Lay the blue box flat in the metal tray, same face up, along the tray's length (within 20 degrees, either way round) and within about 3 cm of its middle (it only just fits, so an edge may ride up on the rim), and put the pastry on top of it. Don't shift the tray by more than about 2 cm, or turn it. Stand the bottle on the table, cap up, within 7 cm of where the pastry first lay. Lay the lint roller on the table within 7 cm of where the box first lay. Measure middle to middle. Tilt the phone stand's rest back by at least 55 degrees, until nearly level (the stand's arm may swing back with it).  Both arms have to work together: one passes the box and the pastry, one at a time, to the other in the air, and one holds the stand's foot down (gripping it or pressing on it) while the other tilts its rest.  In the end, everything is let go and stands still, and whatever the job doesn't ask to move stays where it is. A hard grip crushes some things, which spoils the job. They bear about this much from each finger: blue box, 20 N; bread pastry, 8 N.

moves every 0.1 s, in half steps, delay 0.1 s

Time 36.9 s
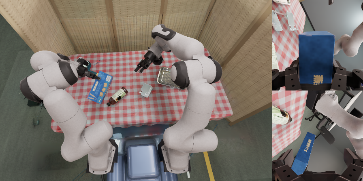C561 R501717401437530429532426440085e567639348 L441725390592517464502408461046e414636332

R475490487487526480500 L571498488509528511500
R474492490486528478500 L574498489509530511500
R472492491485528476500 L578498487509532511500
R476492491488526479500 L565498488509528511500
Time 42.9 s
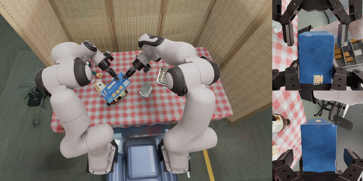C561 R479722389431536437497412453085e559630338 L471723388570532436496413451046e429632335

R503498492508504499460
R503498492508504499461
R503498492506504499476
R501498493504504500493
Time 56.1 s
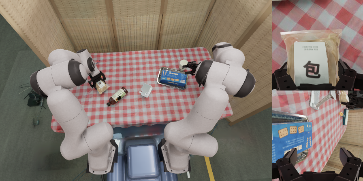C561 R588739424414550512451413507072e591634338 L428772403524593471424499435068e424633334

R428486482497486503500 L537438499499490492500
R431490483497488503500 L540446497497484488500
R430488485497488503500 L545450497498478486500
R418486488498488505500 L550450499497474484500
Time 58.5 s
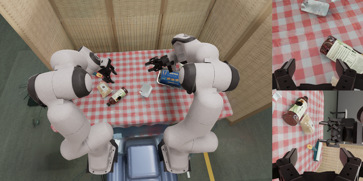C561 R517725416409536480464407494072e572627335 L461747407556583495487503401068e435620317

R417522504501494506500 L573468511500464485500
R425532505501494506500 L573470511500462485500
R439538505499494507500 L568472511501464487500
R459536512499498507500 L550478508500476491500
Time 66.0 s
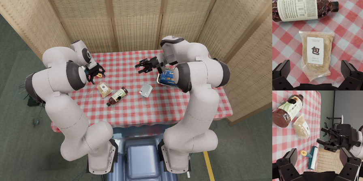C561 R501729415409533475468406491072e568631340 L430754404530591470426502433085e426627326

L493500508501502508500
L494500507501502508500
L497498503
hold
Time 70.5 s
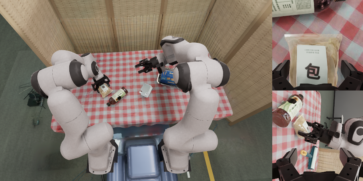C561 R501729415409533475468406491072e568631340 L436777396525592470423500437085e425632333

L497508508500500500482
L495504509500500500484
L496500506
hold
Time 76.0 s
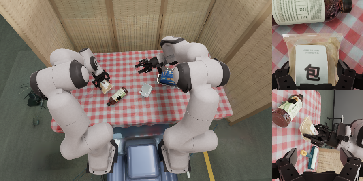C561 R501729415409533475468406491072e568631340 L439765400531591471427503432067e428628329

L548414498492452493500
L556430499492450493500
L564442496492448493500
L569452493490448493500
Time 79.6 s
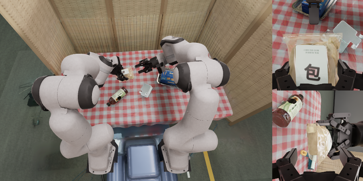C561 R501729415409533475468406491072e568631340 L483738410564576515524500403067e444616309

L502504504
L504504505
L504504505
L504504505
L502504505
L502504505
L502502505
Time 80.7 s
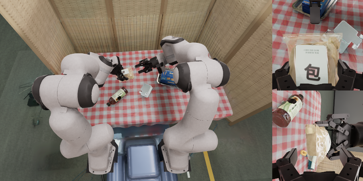C561 R501729415409533475468406491072e568631340 L483739410564575515524499403067e444617310

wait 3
R492502497
R485506496
R463514490499502503500
R444524488
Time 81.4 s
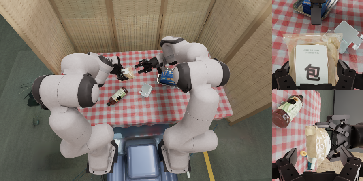C561 R500729414409533474468405492072e568631340 L483739411564575515524499403067e443617310

R425532485
R413536486
R415536487
R422534491
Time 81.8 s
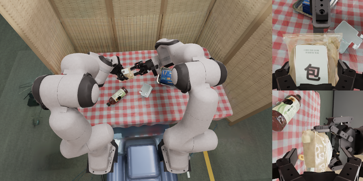C561 R491733411409532474469405492072e566631340 L483739411564575515524499403067e443617310

R435528496
R445524500501506502500
R458520504501506502500
R468518506501506502500
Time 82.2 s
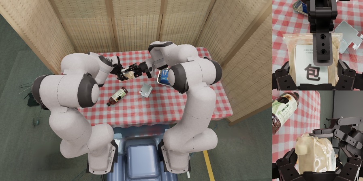C561 R481736408409532474469405492072e562633341 L483739411564575515524499403067e443617310

R479514507
R484510509
R489508509
R490508511
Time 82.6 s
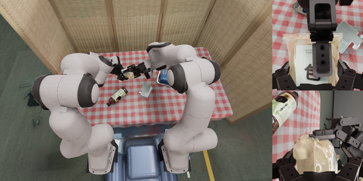C561 R479737408409532474469405493072e562633342 L483739410564575515524499403067e443617310

R490508511501504502476
R490508511501504502476
R491508509501504502477
R492508506501502502492
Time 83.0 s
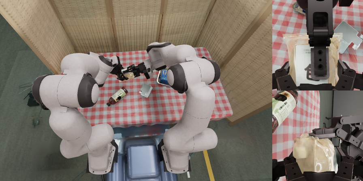C561 R479737408408532475469405493052e562633342 L483739411564575515524499403067e443617310

R494504505
R497502503 L504498498
R500500504 L504498498
R500500504 L504498498
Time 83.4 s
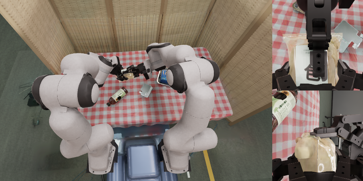C561 R478738408408531476470405493048e561634343 L482739410564575515524499403067e443617311

R500500504 L504498498
R500500504 L504498498
L504498498
L504498498
hold
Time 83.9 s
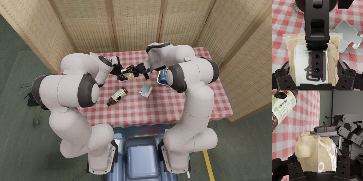C561 R478738409408531476470405493048e561634343 L482739410564575515524499403067e443617311

L502498499500500500518
L500498500500500500518
L493488499500500500516
L482480499
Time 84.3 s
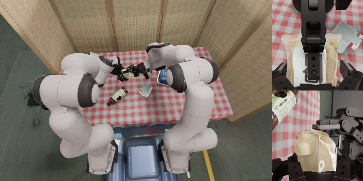C561 R478738409408531476470405493048e561634343 L483739410564575515523499403083e444617310

R508496499 L462462497
R514492502499502498500 L440448494501500502500
R537488514501504497500 L413448502500504509500
R556482523500508496500 L393456506500506515500
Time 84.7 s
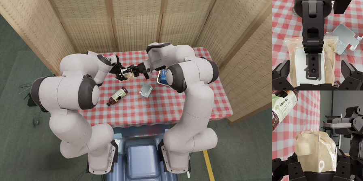C561 R479738410408531476470405493048e561634343 L481735410565574515522500402085e444616308

R558480522498508496500 L404470510498506516500
R572474523498508496500 L407488522497508519500
R581466520498510496500 L408502530496510521500
R592462520498510496500 L403512539495514524500
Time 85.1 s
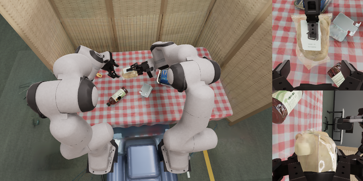C561 R486739416407533482468406493048e563634343 L468730411560579513516504401085e443615304

R574462509497506497500 L423514534495510518500
R577464501496504495500 L419522540494510516500
R581468494496504495500 L413528546495510518500
R590472495495506494500 L402530550495512522500
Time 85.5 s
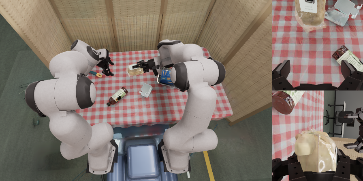C561 R497737422407534488466406494048e566633343 L458730415552585510508506401085e441616307

R577472490494504496500 L417526544495510518500
R583476485494506496500 L414526547495510518500
R586480481493506494500 L409530547496512520500
R596484479493508494500 L399532549495514524500
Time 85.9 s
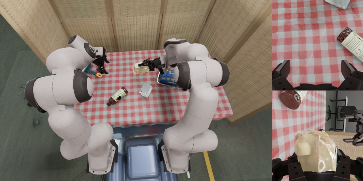C561 R508737425407536493465407496048e569633342 L447732420544590507500507400085e437618312

R578482474494506496500 L416528542496510520500
R580480473494506496500 L415532545496510520500
R584482473496506495500 L410538545496512521500
R592484476496506495500 L401542549497514523500
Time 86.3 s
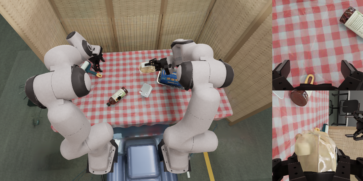C561 R520738427407537498463407499048e573632341 L437734425535594504492507401085e434621318

R575482473496504495500 L418538541497510519500
R578482474497504497500 L415542545497512519500
R581482475497506497500 L410544545499514522500
R590484475497506497500 L401548549499518527500
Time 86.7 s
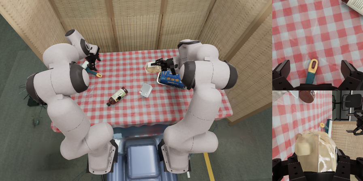C561 R532739429408540503460408501048e576632341 L426738429527596502485506401085e430624323

R574482474497504497500 L418542543499514522500
R578484474497504497500 L418544548501516522500
R580486477498506496500 L413546550502518523500
R588490480498506496500 L401548553501518528500
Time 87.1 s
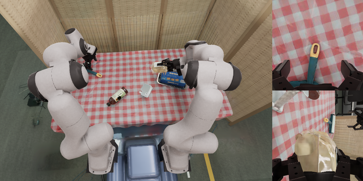C561 R544740430409541508459409504048e579632340 L416742433517599500477504403085e428628328

R569486478 L417540546501514522500
R572496479499504498500 L427538542502512519500
R572506481499504498500 L432536539501512517500
R580518482499506498500 L429534538502512519500
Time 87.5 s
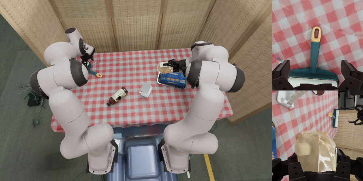C561 R555741430411543513457410507048e582632340 L407747438509600499470502405085e425632333

R580532482499506498500 L440530531501510517500
R573544483499504498500 L451526527502506514500
R561546484499502498500 L461520522500504511500
R541534488 L468516517500504509500
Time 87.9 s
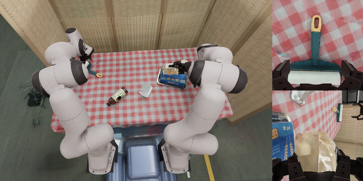C561 R566745430412545518456410509048e585633340 L402749440504600500466501406085e424635336

R526530490 L470514516500504509500
R516526493497498499500 L471514513500502509500
R514524492 L472514510500502509500
R514520492 L472514510499502507500
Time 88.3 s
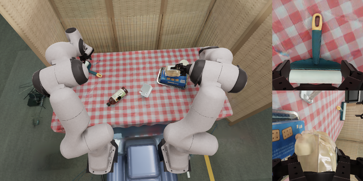C561 R570750429413545519456411510048e587636343 L401749441503600500465501406085e424635336

R512518492 L472514510499502507500
R509516491 L476514511
R509516491 L485512507
R509516491 L494506505
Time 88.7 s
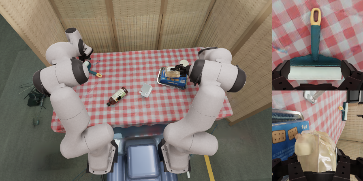C561 R571753429413546518456411510048e588638344 L398750442501600499464500407085e424636337

R507514492
R508512494 L503496501
R508508494 L502494499
R506502495 L501496497
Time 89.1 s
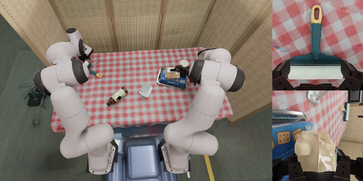C561 R571756429413546518455411510048e588639345 L398751443500600499464499407085e424637338

R506500495 L500496496
R506498495 L500496496
R506496495 L500496496
R506496495 L500496496
R506498495 L500498496
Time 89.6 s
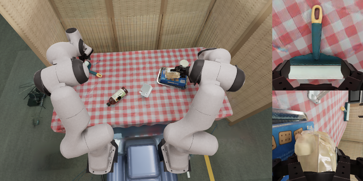C561 R571756429413546518455411510048e588639346 L398751443500600499464499407085e424637338

R502498495 L500498496
R499498494 L500496496
R498498495 L502496495
R496498495 L502498495
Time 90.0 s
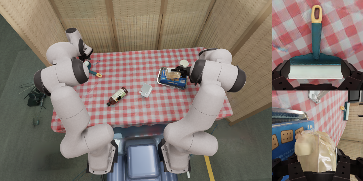C561 R572756429413545519456411510048e589639345 L398751443500600499464499407085e424637338

R497498497 L502498495
L502500495
L502502495
L502502495
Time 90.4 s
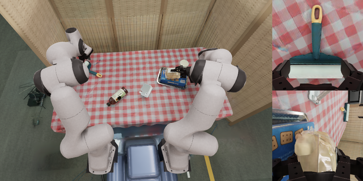C561 R572756429413545518456411510048e589639345 L398751443500600500464500407085e424637338

hold
hold
hold
hold
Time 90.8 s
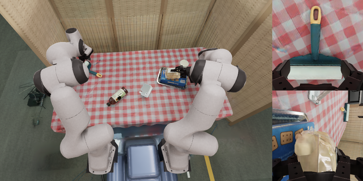C561 R572756429413545518456411510048e589639345 L398751442500600499464499407085e424637338

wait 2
R499496498 L499510503502500499473
R499494498 L499520503502500499473
R496490500500500500537 L497548503502500499476
R492486501500500500537 L495572504500500500491
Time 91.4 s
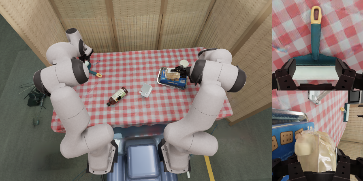C561 R572756429413545518456411510048e589639345 L398752442500600500464500407063e424637338

R493480499500500500537 L493596508
R493476499500500500524 L491612510
R493480499500500500510 L493590514
R506482495 L494582516
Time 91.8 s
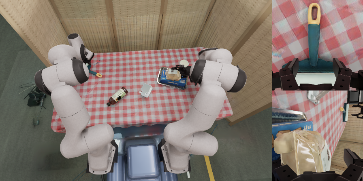C561 R572755429413545518456411509085e589639345 L398762441500600500464500407058e423640341

R519484489 L495574518
R544486485 L494566520
R566486481 L492566521
R585484479 L492556521
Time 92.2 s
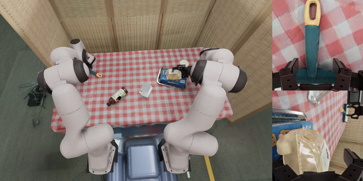C561 R575754428413545517455411508085e590638344 L398772440501600500464500407058e421645344

R593482478 L493548523
R570488486 L493534523
R562478487 L493524523
R560470486499498498500 L493518523
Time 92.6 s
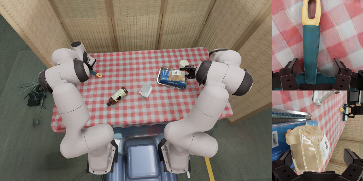C561 R588751425413545518456411509085e595638342 L398777440501600500464500407058e420648346

R542474490 L495514522
R523460488502490495500 L494514520501502502460
R501444482505482491500 L495514518501502502460
R465438476511472486500 L497512512500500500460
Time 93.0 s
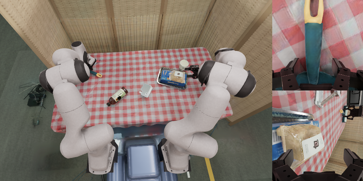C561 R595747423413546516454411506085e596638341 L398778442500600500464500407048e420649347

R439436472516464482500 L497508508500500500460
R437452478515470485500 L499502503500500500475
R422462472517468484500 L499492498500500500482
R416472463518466481500 L499482494500500500482
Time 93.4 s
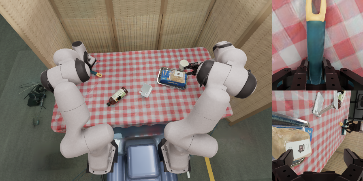C561 R590738420415552505448415494085e592633337 L397779443500600500464500407019e420651348

R430484466517472484500 L499480494500500500482
R425484465518470481500 L498456481
R421482465520466480500 L496432467
R436486470519472483500 L497430464
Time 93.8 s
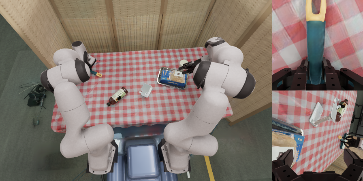C561 R579734416418558494445419479085e587628334 L397779444500600501464500407019e420650348

R431486469519474483500 L497422435
R431490467519472483500 L497424409
R434494466519472483500 L497430396
R431496467519472483500 L496442379
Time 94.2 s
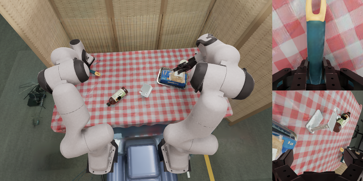C561 R570732413425564486443425465085e582625329 L395772440499600501465500406019e421644344

R431498467519472483500 L496452375
R430500466521470484500 L498462369
R446502472517478488500 L503470394500504496490
R448504471517478488500 L505474393502504495490
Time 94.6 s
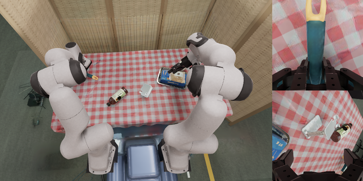C561 R561731410432570480444432452085e577622325 L392767426498600499466498406019e421636336

R448504471516476486500 L505476393503504497490
R442504469518474486500 L503478385503504497490
R448504473517478488500 L505478399503504497490
R443502471517478488500 L503482394503504497490
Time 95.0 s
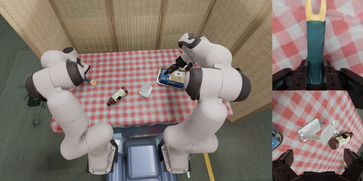C561 R553731407439575476447438442085e574620322 L391767415498600498466498406019e422631330

R440502468518474486500 L502488392505504496490
R437502467519472485500 L501494385505504496490
R422502463520466482500 L501508385505504496490
R414500460524460480500 L502520392505502496490
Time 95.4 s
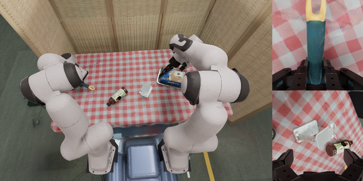C561 R545731404447581473452445431085e571618319 L389769403498600498465498406019e422627325

R429500464519468485500 L505514414505502496490
R428500462521468484500 L509518437
R428502462521466484500 L511520456
R444504468518472487500 L510514469
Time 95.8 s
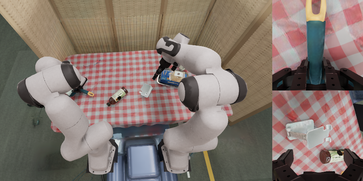C561 R533731400460587471462455419085e567617314 L388774393498600499465498406019e421627323

R434506466519468485500 L509518476
R429508464521466484500 L506522480
R441508467518472486500 L505518482
R432508465518470486500 L505516482
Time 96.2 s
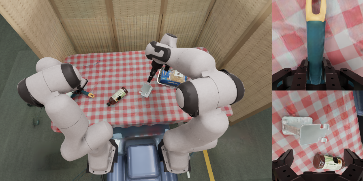C561 R523731397472592472474465410085e564616311 L389777392498600499465499406019e421627324

R428510462519468483500 L505510482
R442508469518474486500 L504504485
R432510467519472485500 L504500485
R427510465519470485500 L502498486
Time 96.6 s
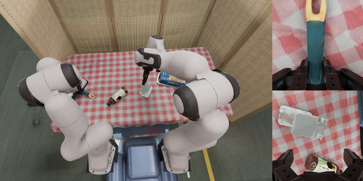C561 R513732393484595475487473405085e561616310 L389779391499600499465499406019e420628325

R440508470517476488500 L502496486
R432508467518472487500 L502496486
R428510466519468485500 L504496485
R441510472516474486500 L505496487
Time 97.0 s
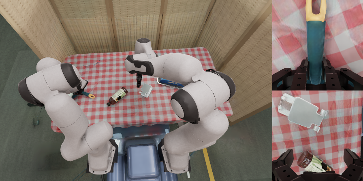C561 R504733389495598481502481402085e559616309 L389779391499600500464500407019e420628325

R429512468516472486500 L503494488
R422516472518468486500 L503494488
R432516480515474489500 L504494489
R420518477515472489500 L505494496
